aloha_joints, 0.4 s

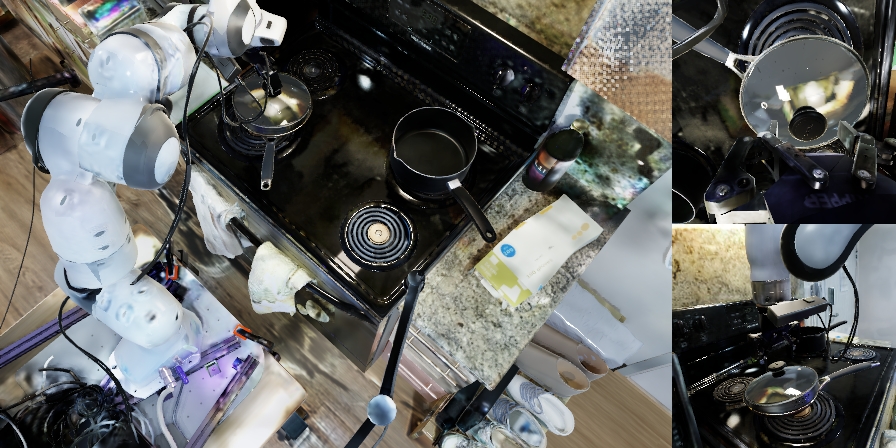R joints 10 14 15 -109 -14 126 49, 584 229 184, 12 -11 -99, 26 96 -7, 79. Camera 73 -473 1190, 31 28 -91, 68 -73 0
[0.178, 0.239, 0.258, -1.906, -0.248, 2.194, 0.847, 0.89]

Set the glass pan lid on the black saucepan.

[0.170, 0.265, 0.258, -1.905, -0.239, 2.221, 0.811, 0.90]
